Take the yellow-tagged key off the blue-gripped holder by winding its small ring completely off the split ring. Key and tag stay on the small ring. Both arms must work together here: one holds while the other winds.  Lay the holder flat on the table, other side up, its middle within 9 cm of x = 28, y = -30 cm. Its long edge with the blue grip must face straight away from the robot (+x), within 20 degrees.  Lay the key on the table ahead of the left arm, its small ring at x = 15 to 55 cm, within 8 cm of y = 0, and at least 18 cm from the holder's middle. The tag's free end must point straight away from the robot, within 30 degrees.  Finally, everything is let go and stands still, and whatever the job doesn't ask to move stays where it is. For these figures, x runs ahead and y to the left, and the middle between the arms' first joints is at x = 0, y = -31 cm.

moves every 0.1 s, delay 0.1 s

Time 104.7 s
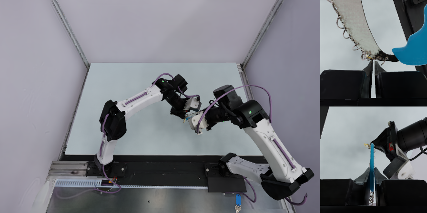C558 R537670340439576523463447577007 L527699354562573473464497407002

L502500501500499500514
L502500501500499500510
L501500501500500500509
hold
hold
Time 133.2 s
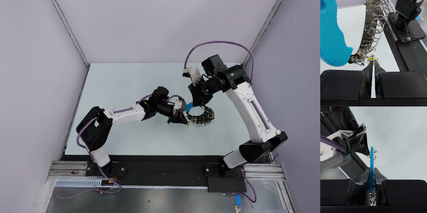C558 R533665355452585522563515577007 L530695346592528473473496404002

L501497497
L501497497
L501498499
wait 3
L502500500
L503499499
L504499498
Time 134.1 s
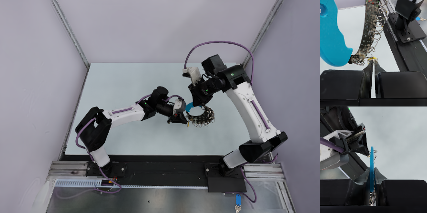C558 R533665355452585522563515577007 L530695346592528474474497404002

L504499499
L503499499
L502499499
L502499499
hold
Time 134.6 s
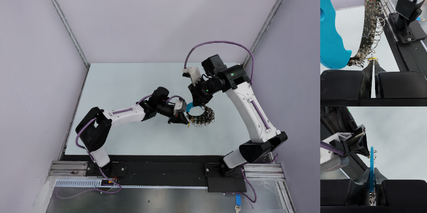C558 R533665355452585522563515577007 L530695346593528475474498403002

hold
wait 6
L502500500
L503500499
L504500499
L505500499
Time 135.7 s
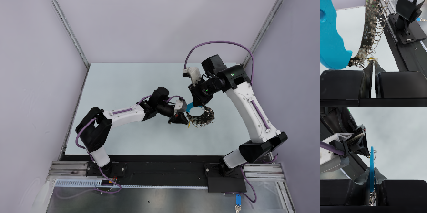C558 R533665355452585522563515577007 L531694346593528475474497403002

L504500500
L504500501
L503500501
L503500501
L503500501
L503500501
hold
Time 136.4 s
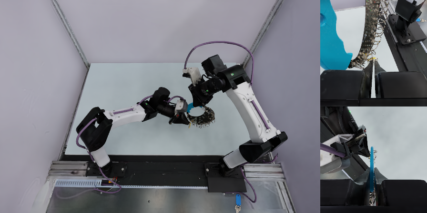C558 R533665354453585522563515576007 L532694345593528474474497403002

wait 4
L500500500
L500500499
L500500498
L500500497
L500500497
L500501497
L500501497
L500501497
L500501496
L499501496
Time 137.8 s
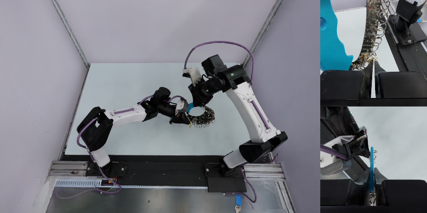C558 R533665354453585522563515576007 L532694345593527475474498403002

L499501496
L499501497
L498501497
L498501497
L498501497
L498501497
L498501497
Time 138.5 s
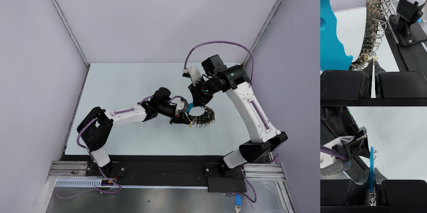C558 R533665354453585522563515576007 L532694345593528475475498403002

L499500497
L499500497
L499499498
L499499498
L499499498
L499499498
L499499498
L499500498
L499500498
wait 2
L500500498
L499500497
L499500496
L499500495
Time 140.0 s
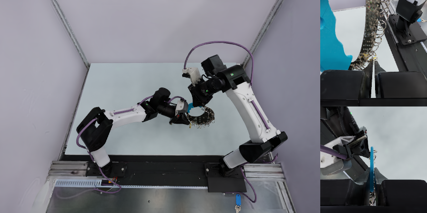C558 R533665354452585521562515577007 L532695345593528475475498403002

L500500496
L501500497
R501500502 L501500498
R501500502 L501500498
R501500502 L501500498
R501500502 L501500498
R501500502
R501500502
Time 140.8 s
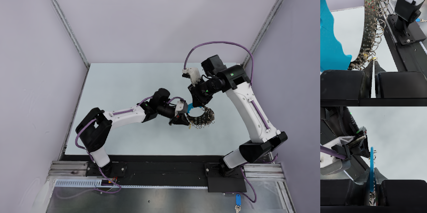C558 R533665354452585521562516577007 L532695344593528475474497403002

R500500502
R501500502
R500500502
R500500502
R500500502
R500500502 L498501500
R500500502 L496502500
R500500502 L494503500
R500500502 L493504500
R500500502 L492504501
R501500502 L491505502
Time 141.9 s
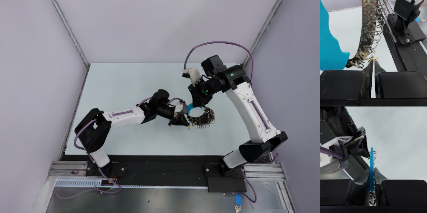C558 R533665354452585521562517576007 L531695343593528475475498403002

R501500502 L490506503
R501500503 L489506503
R501500502 L490506503
R501500502 L492505502
L493505501
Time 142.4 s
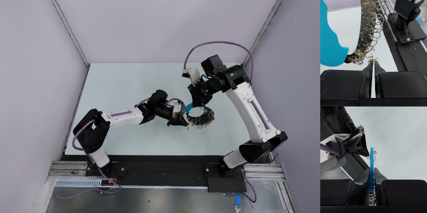C558 R532665354452585521562516577007 L529695344593527476476499403002

L494505501
L494505501
L494505501
L494505500
R502501499 L495505498
R503501498 L496505497498502502498
R503501498 L498505496498501502498
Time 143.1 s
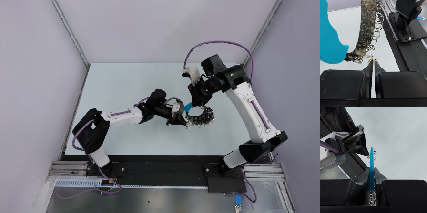C558 R532665355451584522562516577007 L528695345593527476476500403002

R502501498 L498504496
R502500498 L499504497
R502500498 L499503497
R502500499 L499503497
R502500499 L499503497
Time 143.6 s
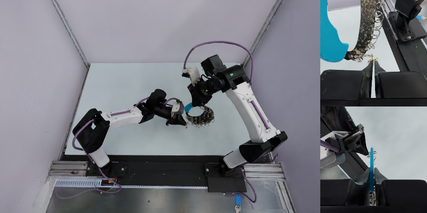C558 R532665354451585522562516577007 L528696345593527476475499403002

L499502498
L499502498
L500502498
L500502498
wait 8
L503499499
L505498499
L507497499
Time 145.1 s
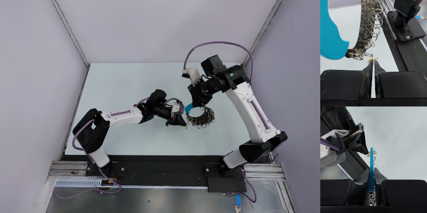C558 R533665354452585521562516577007 L528696344593528475475498403002

R500499502 L509496500
R500499503 L511495501
R499498503 L513494502
R499498504 L515493503
R499498504 L516494504
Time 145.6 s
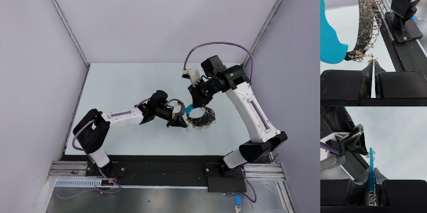C558 R533666353452586520562517577007 L529696342592528473473496404002

R499498505 L515494506
R498498505 L513495507
R498498505 L512495507503499498498
R498498504 L512495507503499498498
R498498504 L512495507503499498498
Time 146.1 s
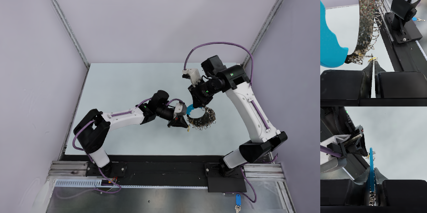C558 R533666353453586519562517577007 L530696341592529474474495404002

R498498504 L512495507503499498498
R497498504 L510495506503499498498
R496497503 L507495505503499498498
R495497502501500503494 L504495503503499498498
R495497502501499503494 L503495503502499498498
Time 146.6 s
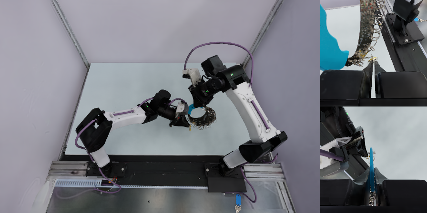C558 R534666354454586521563515576007 L532696342592529474474495403002

R495497502500499503494 L502496503
R495497501500499503494 L502496503
R495497501500499503494 L502496502
R495499500 L501497501
R495500500
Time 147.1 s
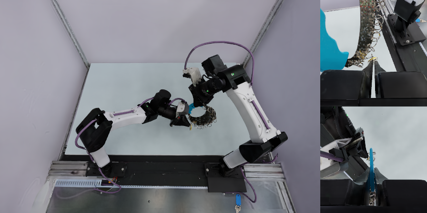C558 R534665354454586522563514576007 L533695343593528475475497403002

R495500500
R496501499
R497501498
R498502498
R499502498
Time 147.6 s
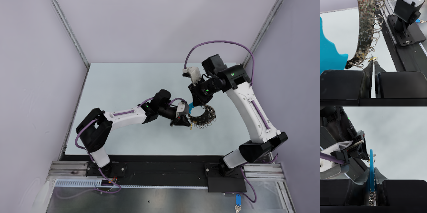C558 R533665355452585522562515577007 L533695343593528475475497403002

R499502498
R500502498
R500503497
R501503497
R501502497
R501503497 L500500502
R501503497 L500500504
R501502497 L501500505
R501502497 L501500506
R501502497 L502501505
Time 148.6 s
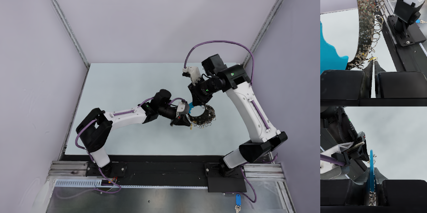C558 R533665355451584522562515577007 L533694343593528475475497403002

R501502497 L504500505
R501502497 L505499505
R501502496 L507498505
R501502496 L505498505
R501502496 L503498504
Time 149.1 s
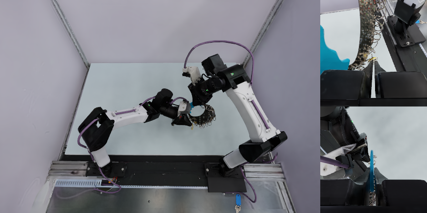C558 R533665355451584522562515577007 L535694343592528474474496404002

R501501496 L502498505
R501501496 L501498505
R501501497 L501498505
R501501497 L501498505
R501501497 L501498505
R501501497 L501499504
R501501497 L501499504
R501501497 L501500504
R501501497 L501500504
R501501497 L501500504
R501501497 L500499504
R501501497 L500499504
R501501497 L500499503
R501501497 L500500503
R501501497 L500500503
R501501497 L500499503
R501501497 L500500503
R501501497 L500500503
R500501497 L500500503
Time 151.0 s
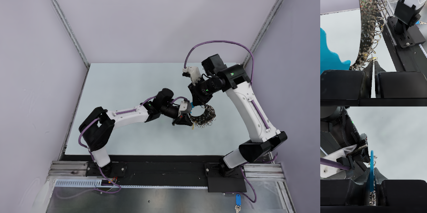C558 R533665355452585523562515577007 L535694343592528474474496404002

R500501497 L500500502
R500501497 L500500502
R500501497 L500501502
R500501497 L500501502
R500501497 L500501502
R500501497 L500501502
R500501497 L500501502
R500501497
R500501497
R500501498
R500501498
R500501498
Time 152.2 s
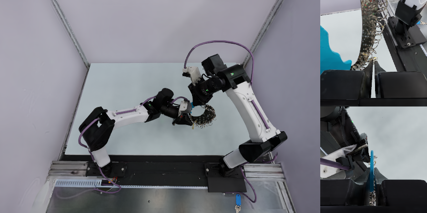C558 R533665355452585523562515577007 L535694344593528474474497403002

R500501498
hold
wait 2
L499500499
L500500497
L500500495
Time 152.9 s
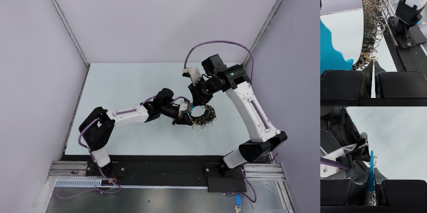C558 R533665355452585522562515577007 L535694344593528474474497403002

L500499494
L499499493
L498499492
L497499493
L497499494
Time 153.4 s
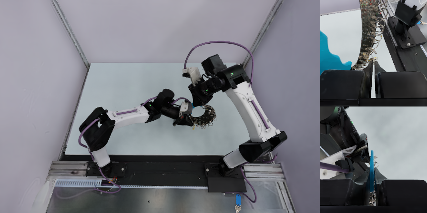C558 R533665355453585522562515577007 L536694343593528475474497403002

L496499495
L496499495
L496499495
L496499495
L496499495
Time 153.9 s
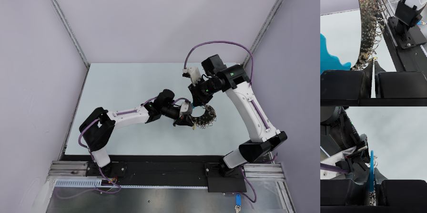C558 R533665355453585522562515577007 L536694342593528475475497403002

L497496496
L498494496
L499494497
L500498498
R501499502
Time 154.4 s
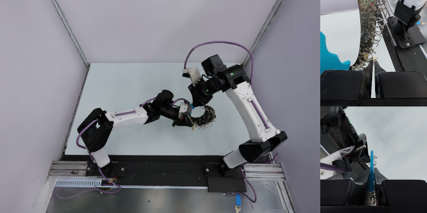C558 R533665354452585521562516577007 L535694342593528475475497403002

R501499502
R501499502
R500499502
R500499502
R500499502
R501499502
R501499502
R500499502
hold
R500499502
R501499502 L501502498
R501499502 L501503497
R500499502 L502504496
R500499502 L503506496
R499499502 L502506497
R499498503 L501506497
